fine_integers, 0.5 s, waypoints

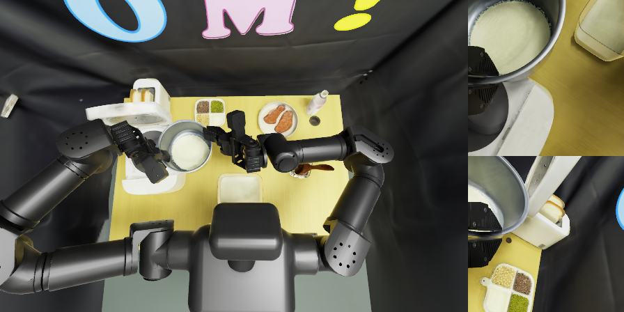R 391 125 287, 48 66 -58, 49 -75 -44, 11. L 281 291 269, 3 -4 -100, -55 83 -5, 12. Camera 152 7 1029, 19 2 -98, 0 -100 -2
39114,12500,28669,-23006,-4283,-8823,1085,28125,29141,26934,-8962,29903,-786,1160

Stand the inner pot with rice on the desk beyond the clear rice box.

42080,-4129,25700,-23363,-3224,-9275,0,32657,13287,23964,-7553,30299,-769,0
